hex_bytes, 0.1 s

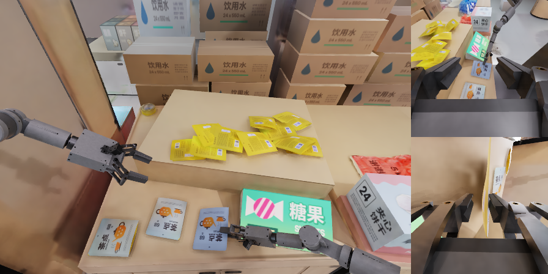R 86 880 349, -82 49 30, -49 -87 8, 28. L -183 487 383, 81 59 4, 5 0 -100, 63. Base. Camera 934, 0 67 74, 100 0 0

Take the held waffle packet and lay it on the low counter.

8297B483480A80E806659800800800800800800234800800800
